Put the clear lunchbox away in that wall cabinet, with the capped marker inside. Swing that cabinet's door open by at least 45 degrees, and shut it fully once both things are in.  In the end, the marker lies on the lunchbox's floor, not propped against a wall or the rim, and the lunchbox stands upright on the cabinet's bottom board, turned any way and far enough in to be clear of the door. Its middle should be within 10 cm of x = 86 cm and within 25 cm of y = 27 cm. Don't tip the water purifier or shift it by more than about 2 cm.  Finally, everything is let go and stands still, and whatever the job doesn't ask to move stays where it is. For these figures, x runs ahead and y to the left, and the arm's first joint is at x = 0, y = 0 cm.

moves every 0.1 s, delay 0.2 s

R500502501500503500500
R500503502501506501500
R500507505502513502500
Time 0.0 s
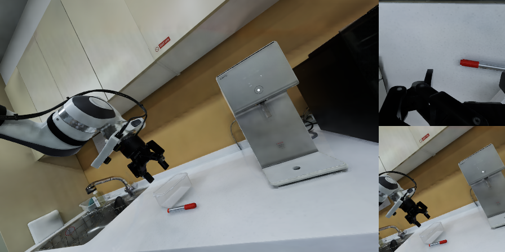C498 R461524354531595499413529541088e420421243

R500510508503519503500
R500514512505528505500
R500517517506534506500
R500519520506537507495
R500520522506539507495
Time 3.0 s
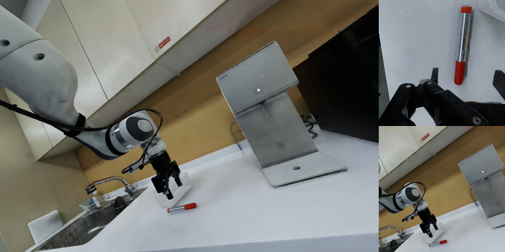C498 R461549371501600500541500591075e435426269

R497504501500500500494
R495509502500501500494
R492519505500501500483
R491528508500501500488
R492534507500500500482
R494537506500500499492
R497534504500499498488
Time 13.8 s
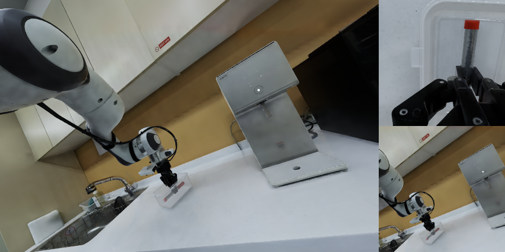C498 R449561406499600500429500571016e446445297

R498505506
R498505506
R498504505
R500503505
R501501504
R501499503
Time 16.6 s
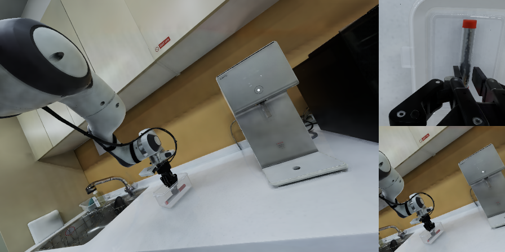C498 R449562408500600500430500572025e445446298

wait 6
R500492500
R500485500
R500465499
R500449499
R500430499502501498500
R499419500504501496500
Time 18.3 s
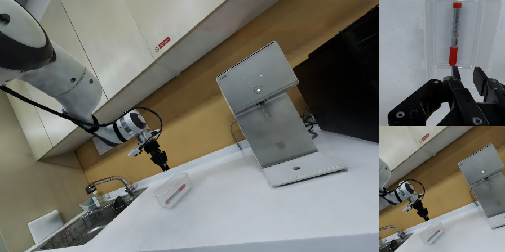C498 R450529411513599508431503573025e439437289

R504441507520508469500
R505441508521508469492
R505441509521507469500
R505441509521508469493
R503441509521507469500
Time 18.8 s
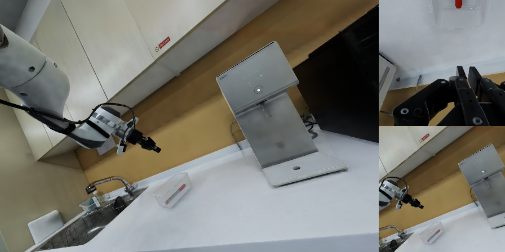C498 R452503417553581527442511581012e430431281

R503440511521507469492
R502439513520506469500
R501438515520504469495
R500439518519502469500
R499440521517499468500
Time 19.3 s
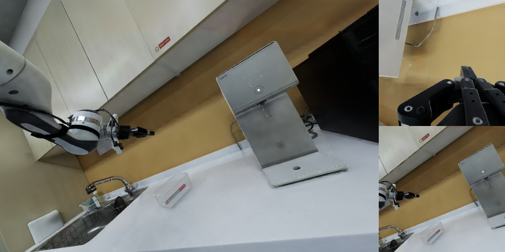C498 R455477420583541537455511589002e425430279

R499441523516497468500
R498442524515495467500
R498442524514494466500
R498442523513494466500
R497442523513494466500
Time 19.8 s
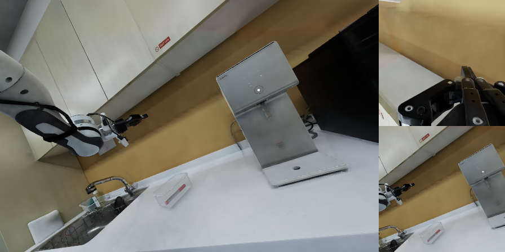C498 R456448425590491542459509591001e422431282

R497442523512494467500
R496443523512494468500
R497446522509495474500
R497449522507496479500
R497459520503497487500
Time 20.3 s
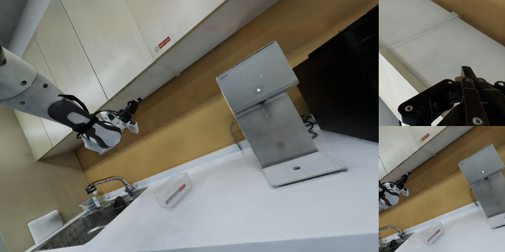C498 R457417430571442540458511590001e424433285

R497467519501497492500
R497482519498497496500
R497493520495498498500
R498504520494499499500
R498511520493499499500
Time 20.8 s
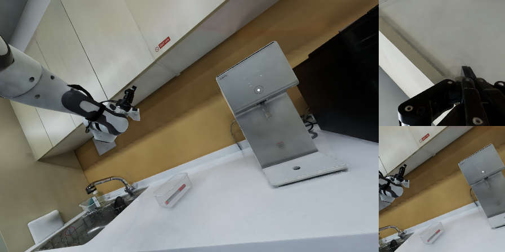C498 R457401430563431536457508590001e425434287

R499514520493499499500
R499515519493499499500
R499515518493499499500
R498514518493499499500
R499512515494499499500
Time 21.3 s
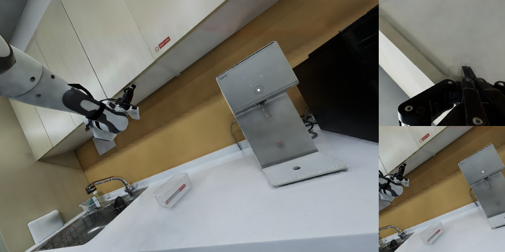C498 R456399431563431536457508590001e425435287

R499508510496499500500
R500503505
hold
hold
hold
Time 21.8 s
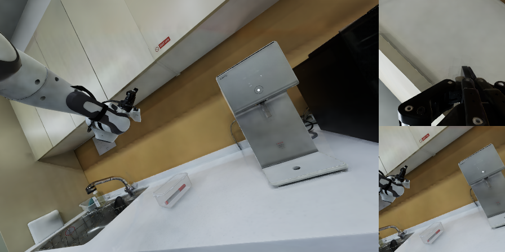C498 R456403435562433540457513589001e425436289

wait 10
R500498499
R500495499
R500493499
R500491499
R500490499
R500489500
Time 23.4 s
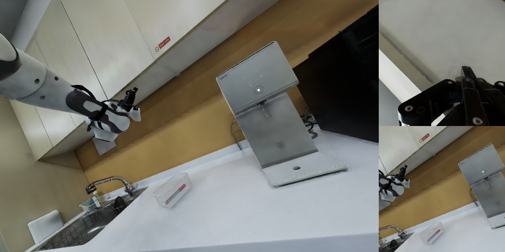C498 R456402435562433540456513589001e425435289

R500489500
R500489500
R500490500
R500490500
R501490501
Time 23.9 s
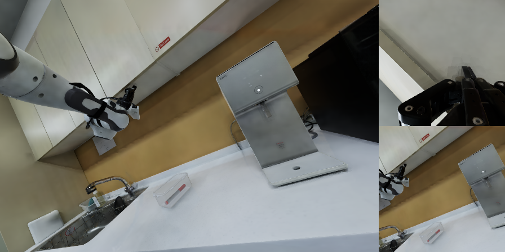C498 R456398435562433540456513589001e425435288

R501490501
R501490501
R501491500
R500500500500500500500
hold
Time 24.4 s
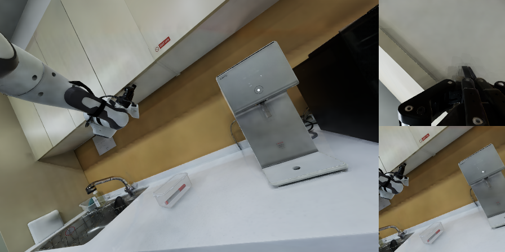C498 R456397436562433541456514589001e425435288

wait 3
R500501498
R498501495
R497501491
R494501485
R492501479
R488501470
R486500463
R483498452
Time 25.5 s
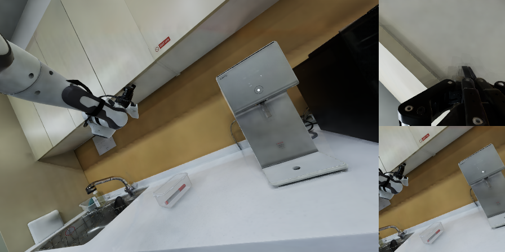C498 R455397434562433542455515588001e425433285

R482497443
R482494429
R483491418503501500500
R489491410503501500500
R495490405504501500500
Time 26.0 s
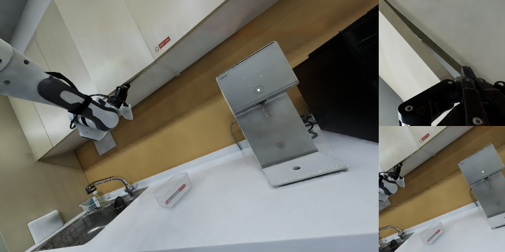C498 R450398423561434544455517588000e424428274

R504490402504501500500
R511490401505501500500
R521490402505502500500
R528490403506502501500
R537490408506502501500
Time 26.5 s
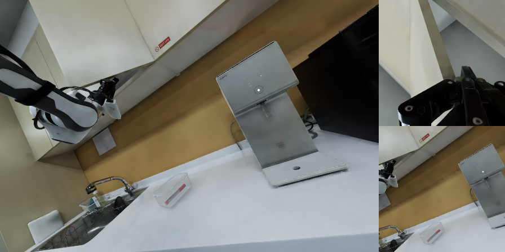C498 R448398398561435545454518587000e424422250

R543490413505502501500
R547490422504501501500
R548490430504500500500
R546490441504500500500
R543493449504499500500
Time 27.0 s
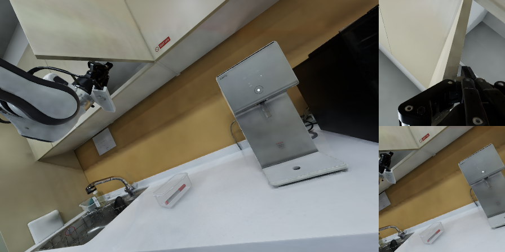C498 R459397372562435543456516588000e425423225

R535496461503499500500
R529498470
R520499480
R514501487
R507501493
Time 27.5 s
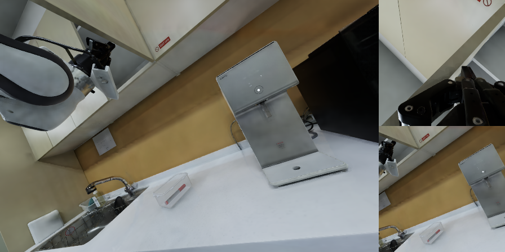C498 R474395356563434541457514589000e425428210

R504501496
R502500498
R502500499
R502500499
R502500499
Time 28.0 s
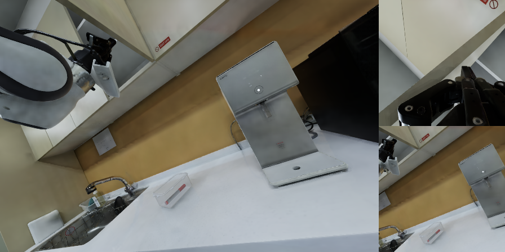C498 R475395355563434541457514589000e425429208

R502500499
R502500499
hold
hold
hold
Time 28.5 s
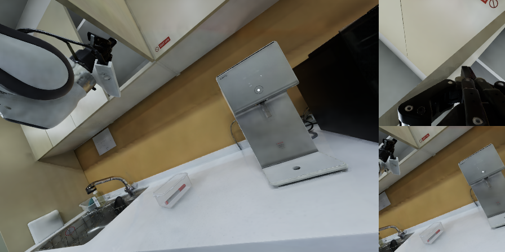C498 R476395355562433541456513589000e425429208

hold
R498507501
R496513501
R492530504
R487543505500500501500
R482560508499500504514
R480572512497500508500
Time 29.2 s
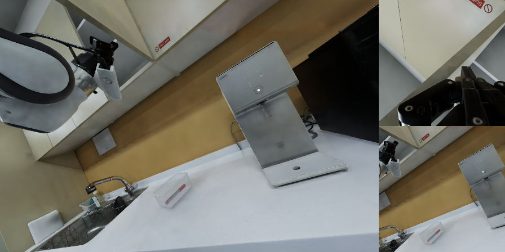C498 R475402356562435544454515588000e425429209

R480580517494500514505
R479582520492500517500
R479582522491499520500
R479582523490499522506
R480583525489499523512
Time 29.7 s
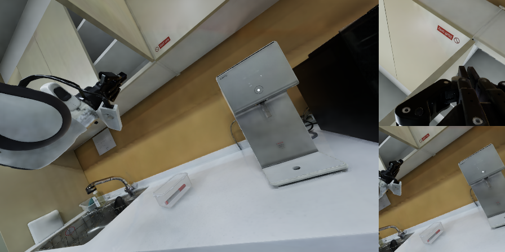C498 R468427361568447551448516584008e425427212

R479585527487498523510
R479586528487498524509
R478586529486498524505
R478585530486498524511
R477585532486497524507
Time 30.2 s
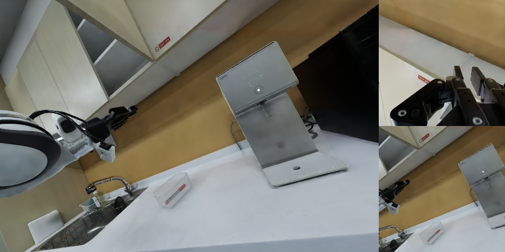C498 R461462369576480561440511579025e427424222

R478585533486497524511
R478586533486498524505
R479585533486498524509
R479585534486498523505
R485582532488499519507
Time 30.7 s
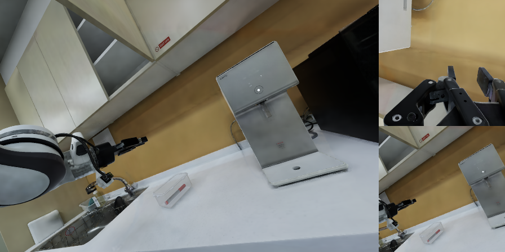C498 R453493378573513567432505573037e427422235

R489579531490500515500
R497575529493501510500
R502572528495501506500
R505563526497501503500
R507556524
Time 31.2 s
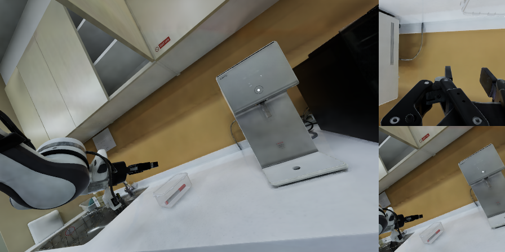C498 R451517384567533566430500571044e426422251

R506542521
R504531519
R502518516
R500509513
R499503510
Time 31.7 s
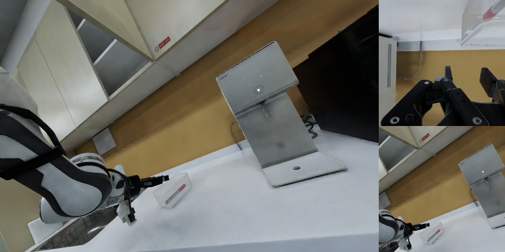C498 R453535389567537565430499572044e425425267

R499501508
R499501506
R500502504
R500501502
hold
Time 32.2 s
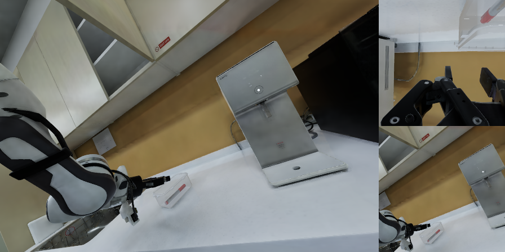C498 R453536391566536565430499572044e425426269

hold
R499498499
R499498499
R498498499
R498499499
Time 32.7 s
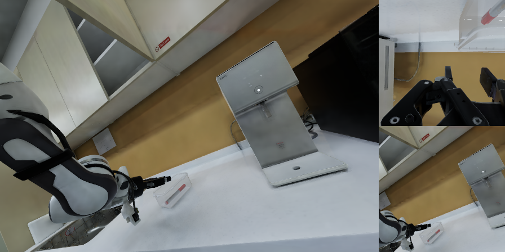C498 R454537392567536565431500572044e425426271

hold
hold
hold
hold
hold
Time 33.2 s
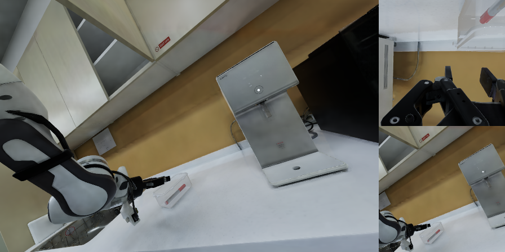C498 R453536392567535565430500572044e424426271

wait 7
R502504499
R503509500
R505519503
R507529506500502500500
R507533508
R506535512
R504527514
R503520514503500502500
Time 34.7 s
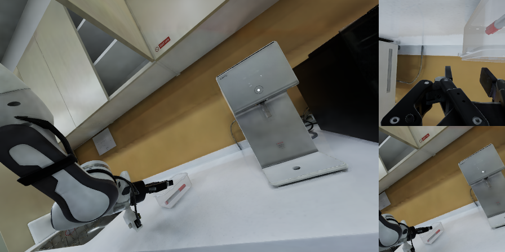C498 R455544390569536563432503573044e424428275

R502512513503500502500
R501507511503499502500
R501504510503499502500
R501504509503499502500
R501504508
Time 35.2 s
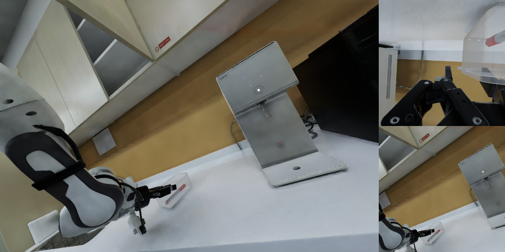C498 R455548392569536563432503573044e423430280

R502504508
R502504507
R502504505
R500503504
R499502501
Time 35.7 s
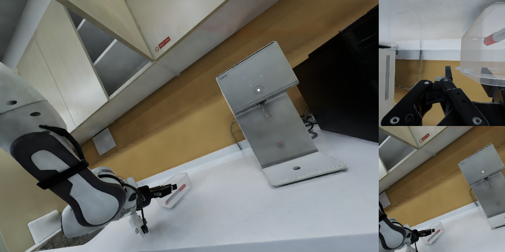C498 R456548393568535564431500573044e424431281

R498502500
R498502499
R498501499
R498501498
R499501498
R499501498
R499501498
R499501498
R500501498
R500501498
R500501498
R500501498
R500500498
R500499498
R500499498499500500460
R500499498499500500460
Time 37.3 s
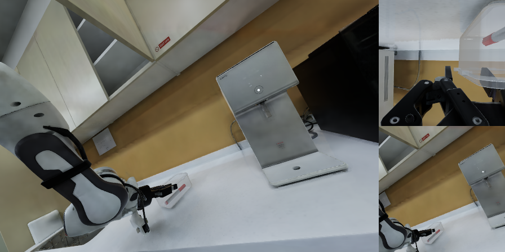C498 R456549394568535564431499573044e424431282

R500499498499500500460
R502499498499500500468
R502498498499501500478
R502498498499501499487
R502499498499501499493
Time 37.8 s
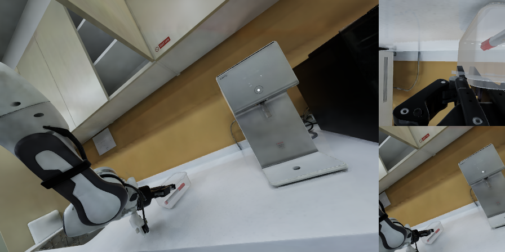C498 R455549394568536565431499572010e424431282

R502499498499501499493
R502499498499501499494
R502499498
R502499498
R502499499
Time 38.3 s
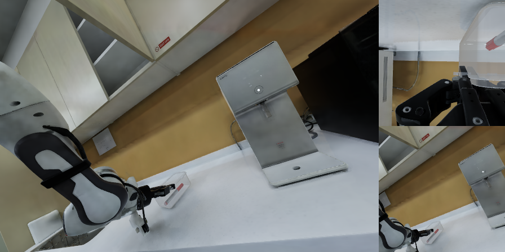C498 R455549394568536564431500572006e424431281

R501499499
R500495499
R500492500
R498484500
R496475500
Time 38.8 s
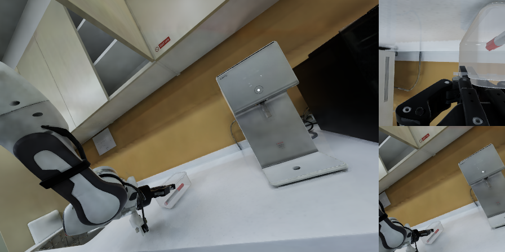C498 R456549394568536563432501573006e424431281

R493459500502498500494
R491445499502497501494
R490429497503496501494
R491419494503495501494
R492409491503494501494
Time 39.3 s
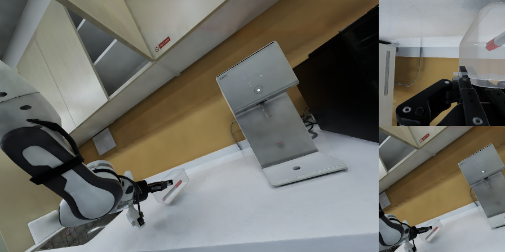C498 R455539394568537563431502573006e425428273

R494404489502493500494
R494401488502492500494
R495400487502491500494
R495401487502491500494
R495402487502491500494
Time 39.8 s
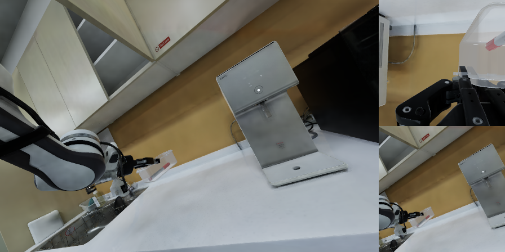C498 R453511392563537568426501568006e426422252

R495403488502491500494
R494403490502490500494
R494402493502490500494
R495401496502490500494
R495401498502490500494
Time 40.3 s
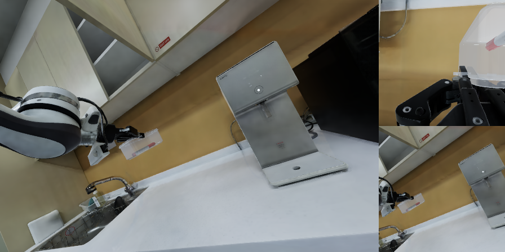C498 R450473388554537575419501558006e428423228

R494402499502490500494
R493403501502490500494
R493404502502491500494
R495405504502493500494
R497406504501495499494
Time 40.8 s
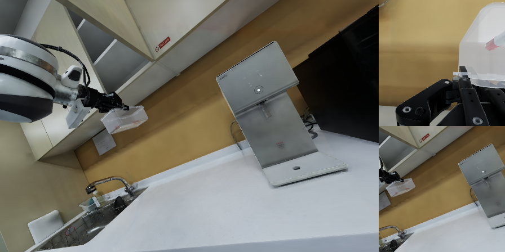C498 R449442385546537581413500549006e431425218

R498406505500496499494
R498406507
R499405509499498500494
R499405512499498500494
R499408515
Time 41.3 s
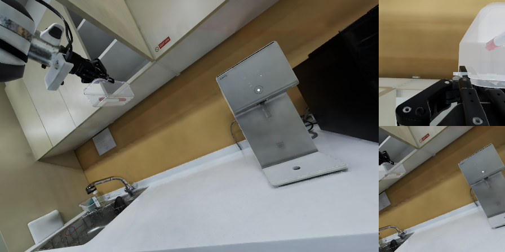C498 R448405382539534585409500541006e435425219

R498410516499499500494
R498420517499499501494
R498429517
R498446516
R498459515499501500494
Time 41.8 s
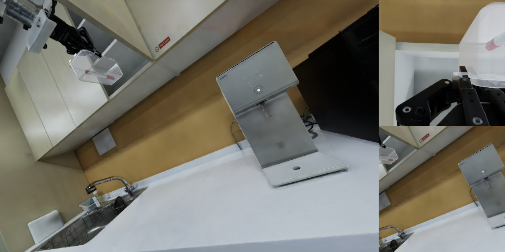C498 R448375382535535587407500538006e435423228

R497474514
R498484512
R498491510
R499494508
R499495506
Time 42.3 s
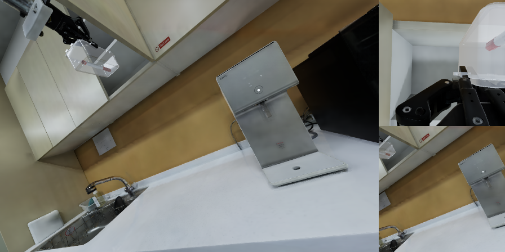C498 R448366384535534587407501537006e434422236

R499494505
R499493503
R500494501
R501496499
R501499498
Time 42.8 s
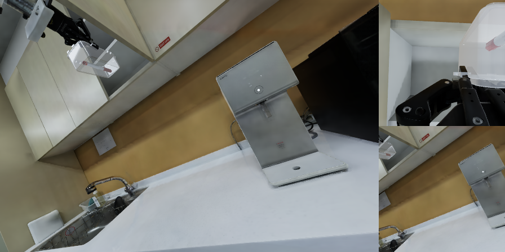C498 R448365386536536586408501538006e433421240

hold
R500502499
R500502499
R500502499
R500502499
R500502499
R500502499
R500502499
R500502499
R500502499
R500502499
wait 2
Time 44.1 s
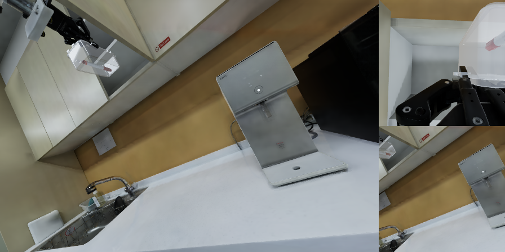C498 R448365387536535586408500538006e433421241

hold
hold
hold
hold
hold
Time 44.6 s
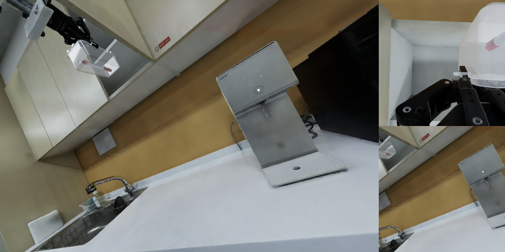C498 R448365386536536586408500538006e433421241

hold
R502498507
R504498513
R511498528
R517497543
R523494558
R525491567501500497494
R526488571502500496494
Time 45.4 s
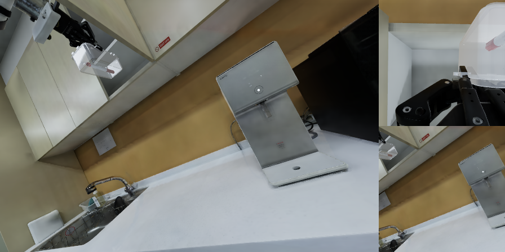C498 R451368393534538586408497538006e432422247

R526485572503501494494
R528484571506501492494
R529483569508501491494
R530484567512501489494
R531484563515501488494
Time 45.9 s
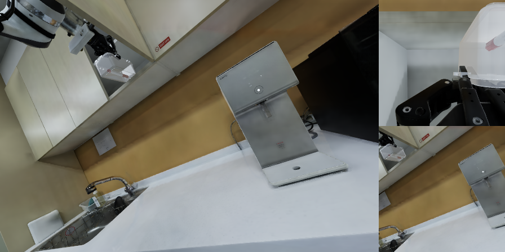C498 R462368415533536587407495537006e430426269

R526487556516501488494
R520489548515501488494
R512492537511501490494
R506495529508500492494
R502497521505499493494
